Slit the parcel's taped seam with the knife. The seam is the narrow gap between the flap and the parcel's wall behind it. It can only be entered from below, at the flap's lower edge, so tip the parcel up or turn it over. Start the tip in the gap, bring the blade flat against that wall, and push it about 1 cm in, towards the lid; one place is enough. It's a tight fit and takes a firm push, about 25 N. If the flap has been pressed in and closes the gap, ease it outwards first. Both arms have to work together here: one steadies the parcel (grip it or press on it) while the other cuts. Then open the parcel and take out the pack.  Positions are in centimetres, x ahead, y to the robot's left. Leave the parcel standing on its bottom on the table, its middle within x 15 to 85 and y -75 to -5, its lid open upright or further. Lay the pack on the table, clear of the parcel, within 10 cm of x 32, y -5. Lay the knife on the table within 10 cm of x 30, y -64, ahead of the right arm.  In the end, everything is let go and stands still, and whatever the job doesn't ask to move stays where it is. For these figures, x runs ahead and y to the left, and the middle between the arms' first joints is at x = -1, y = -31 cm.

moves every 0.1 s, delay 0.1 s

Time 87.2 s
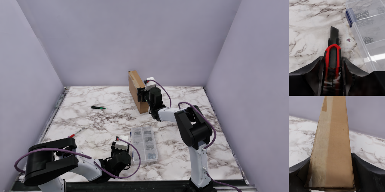C546 R497664424462510592592501539058 L471698345511536593599507485032

L481445508505498494490
L488463505505498496490
L499484501504500499490
L502491501504500499490
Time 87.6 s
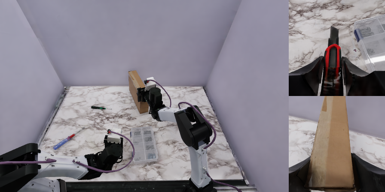C546 R497664424462510592592501539058 L465686347511535593599504487032

L505487503505499496490
L506485504506499494490
L506484504506498494490
L505485504506498494490
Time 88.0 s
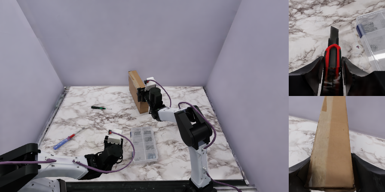C546 R497664424462510592592501539058 L465687347511536593599507486032

L504486504505498494490
L504488504504498494490
L503491502503499495490
L503494501502499497490
